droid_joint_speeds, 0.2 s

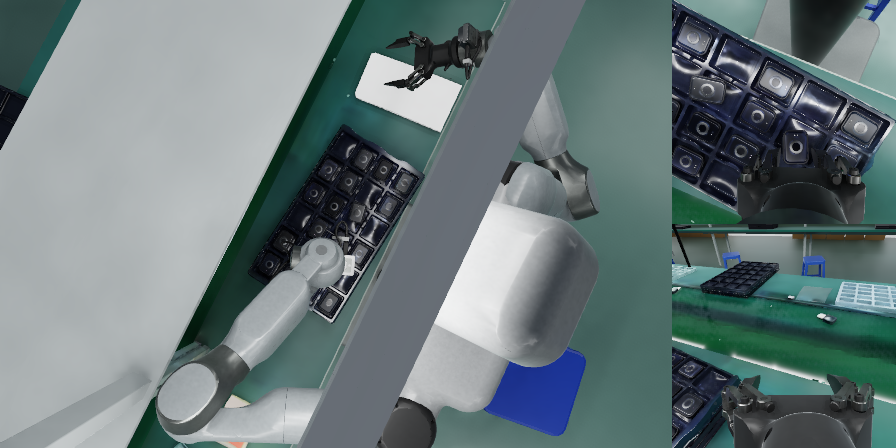R joints 83 -73 -87 115 5 -30 -78, 299 -452 202, 75 32 -58, 37 -93 -3, 89. L joints 148 68 -86 -124 1 33 58, 243 42 118, 0 -1 -100, -37 93 -1, 45. Camera 208 25 1480, 3 -6 -100, -90 -43 0

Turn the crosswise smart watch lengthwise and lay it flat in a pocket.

[0.00, 0.00, 0.00, 0.00, 0.00, 0.00, 0.00, 0.00, 0.03, 0.01, 0.02, 0.02, 0.02, 0.00, -0.02, 0.50]
